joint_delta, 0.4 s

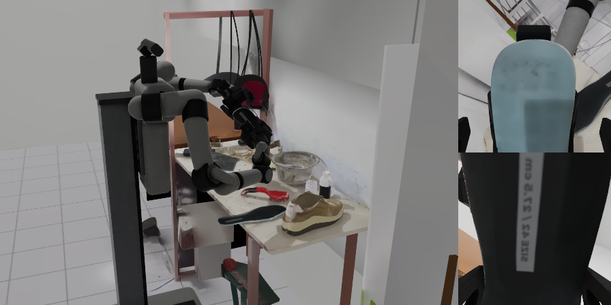R joints -2 41 -25 -109 23 -57 -45, 381 -19 313, 4 91 42, 72 -32 62, 64. L joints -28 70 -29 -132 27 -24 -56, 348 6 364, -13 -93 -35, -72 33 -61, 89. Camera -363 -1632 837, 35 87 -34, 93 -37 0

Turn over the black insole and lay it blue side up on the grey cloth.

R500500500500500500500494 L496497499500502503501500
